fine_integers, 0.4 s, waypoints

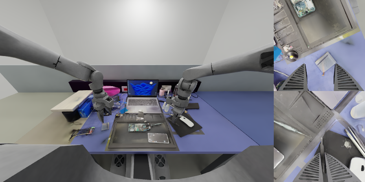R 182 -277 38, 0 -2 -100, 69 -73 1, 8. L 176 266 91, 0 0 -100, -91 42 0, 74. Base. Camera -237 26 573, 86 0 -51, 0 -100 0
18230,-27743,3826,29047,11528,-66,780,17610,26587,9066,16923,-26456,71,7380,0,0,0

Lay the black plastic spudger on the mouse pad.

18549,-28275,3274,29417,10653,60,695,17615,26584,9041,16949,-26448,66,7469,-24,2,-1
